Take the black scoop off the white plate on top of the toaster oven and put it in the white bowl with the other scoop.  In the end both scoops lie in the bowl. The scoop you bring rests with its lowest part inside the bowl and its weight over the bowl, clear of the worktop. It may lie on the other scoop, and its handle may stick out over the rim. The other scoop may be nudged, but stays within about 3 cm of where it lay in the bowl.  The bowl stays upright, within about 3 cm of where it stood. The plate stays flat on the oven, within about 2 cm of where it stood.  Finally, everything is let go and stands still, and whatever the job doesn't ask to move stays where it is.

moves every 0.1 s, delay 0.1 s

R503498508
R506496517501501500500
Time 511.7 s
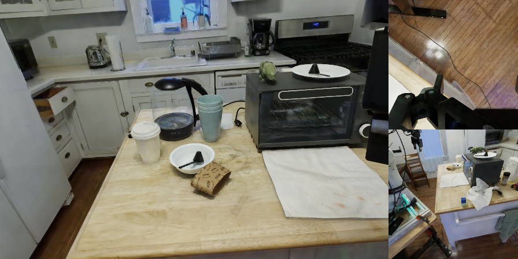C528 R547538293496597477428481433088e650442250

R513492534502503500500
R519488550503504500500
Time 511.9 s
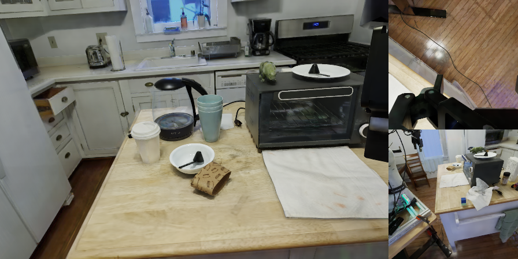C528 R547537295496597477427481434088e650442250

R525484566505506500500
R529480576506507500500
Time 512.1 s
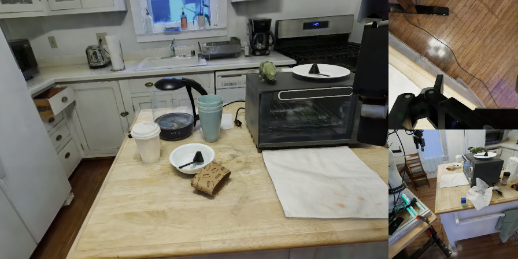C528 R550537302495598479425482437088e650442250

R531479581507508500500
R531479582508509500500
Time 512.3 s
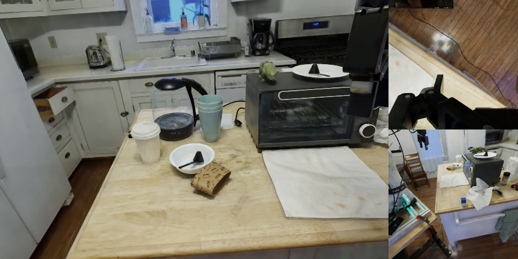C528 R554534313493598482422484440088e650442251

R530481583509511500500
R529483584509512500500
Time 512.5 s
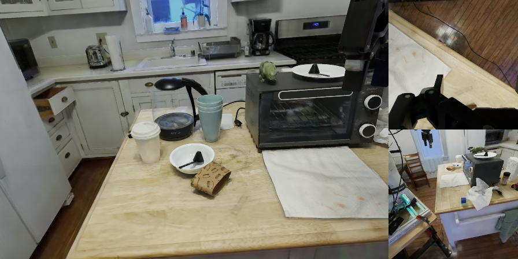C528 R560532325491599487418485444088e649442251

R528485585510513499500
R528487587510513499500
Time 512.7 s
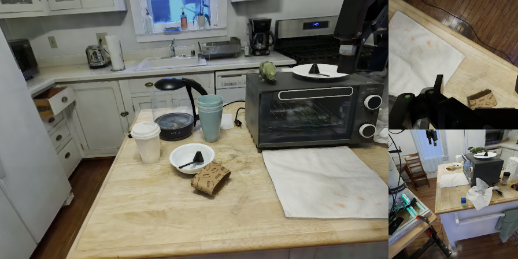C528 R564529337490599492415487450088e648441252

R527489588511514499495
R527490588511515499495
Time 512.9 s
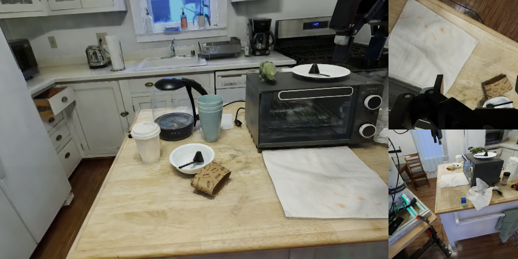C528 R570527352489599500411490456088e646441255

R528491589510516499488
R528492589510517499493
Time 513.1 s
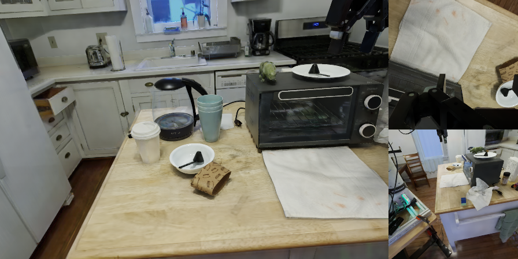C528 R574526361489599505408492461083e644441258

R528493590510516499486
R528495591510516499492
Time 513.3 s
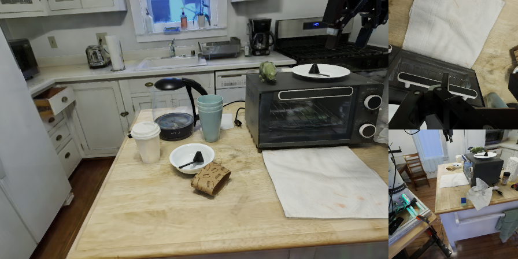C528 R579525374489599511405493468075e642440262

R528497591509515499485
R528499592508514499492
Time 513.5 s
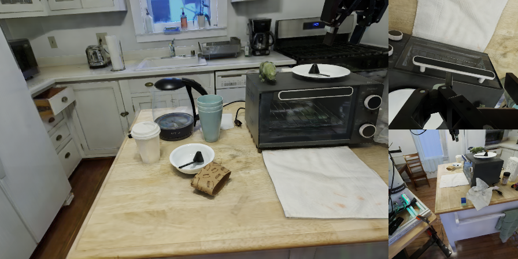C528 R583524386489598517403494475067e640440267

R528501591507512499488
R527503590506511498495
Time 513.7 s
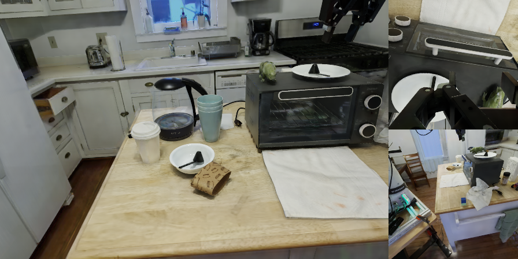C528 R588524398490597521402494481059e637441274

R524506583504508498500
R521508576503506498500
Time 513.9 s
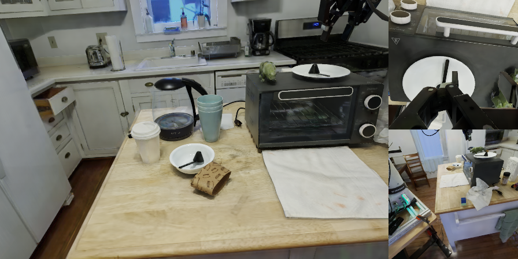C528 R593525410491597525401495487054e635442281

R516509565502503499500
R513510556
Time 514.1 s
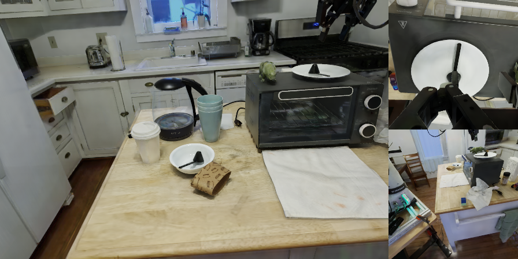C528 R597527419494596526401496491054e632444288

R508509544
R505507535
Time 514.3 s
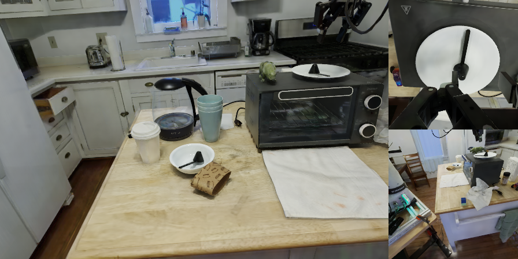C528 R599529426494596527400496492054e631447293

R501503524
R499500516
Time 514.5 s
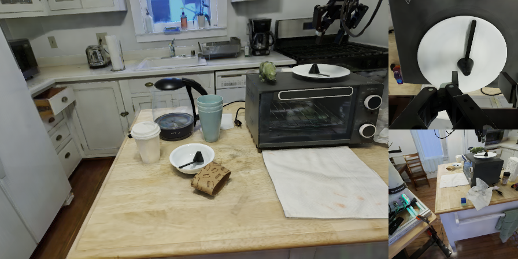C528 R600530430495596527400497492054e630448297

R498498510
R498497507
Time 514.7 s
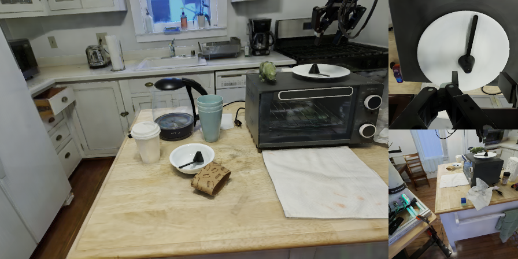C528 R600531432495596527400497492054e629449298

R499498505
R500499503
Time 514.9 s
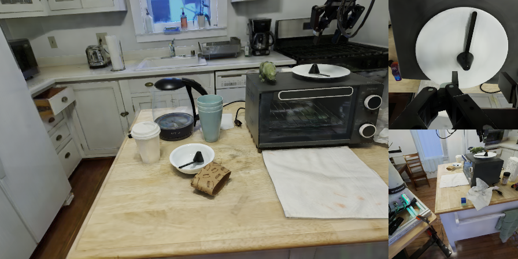C528 R600530433494596528400496491054e629449299

hold
hold
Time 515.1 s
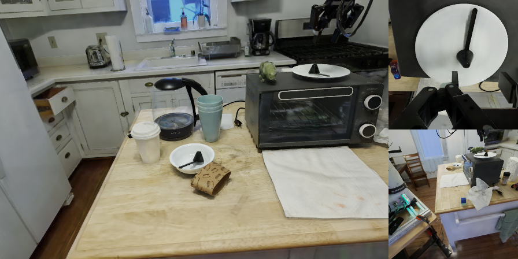C528 R600530434493596528401496490054e629450300

R501501498
R501501497
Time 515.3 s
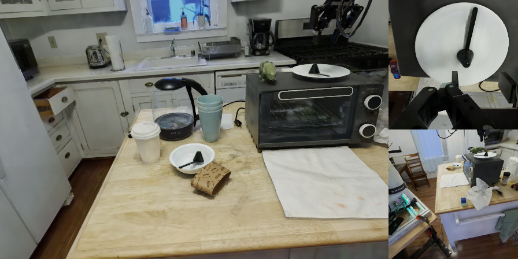C528 R600530434493596528401496490054e629450300

R501500498
hold
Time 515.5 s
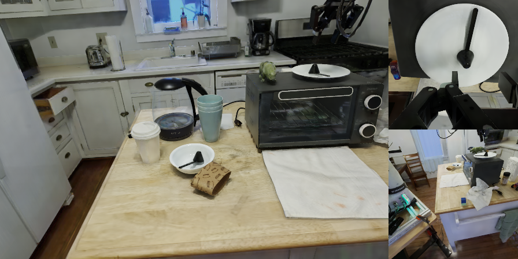C528 R600530434493596527401496490054e629450300

hold
hold
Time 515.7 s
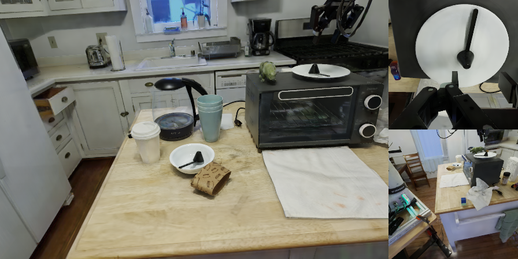C528 R600530434494596527401496490054e629450300

R500508505
R501517510
R502530517500501498500
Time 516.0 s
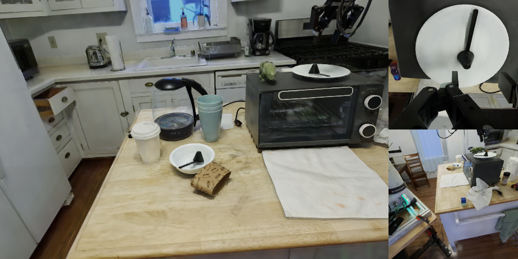C528 R600531434493596527401496490054e629450300

R502540524501501497500
R500543525502501497496
